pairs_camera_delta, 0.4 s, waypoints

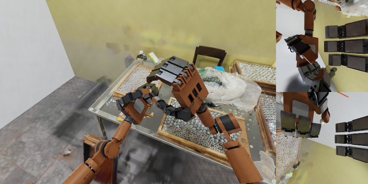R 76 -5 560, -56 9 82, -2 99 -12, 57, tips -135 -48 135, -158 -114 132, -135 -143 130, -111 -168 117. L 63 -4 592, 56 -22 -80, 82 0 58, 17, tips -133 66 123, -122 94 117, -90 111 117, -65 134 105. Base. Camera 649, 0 -74 -67

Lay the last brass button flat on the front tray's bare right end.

R: position x=-4 y=+0 z=-2 rotation rx=+0.1 ry=-0.4 rz=-0.6 grip=-1 thumb thumb_x=+0 thumb_y=+0 thumb_z=+0 middle middle_x=+1 middle_y=+0 middle_z=+0 ring ring_x=+0 ring_y=+0 ring_z=+0 | L: position x=+0 y=+0 z=+0 grip=-1 thumb thumb_x=+0 thumb_y=+0 thumb_z=+0 index index_x=+0 index_y=+0 index_z=+0 middle middle_x=+0 middle_y=+0 middle_z=+0 ring ring_x=+0 ring_y=+0 ring_z=+0 | base forward=+0 left=+0 turn_left=+0.0
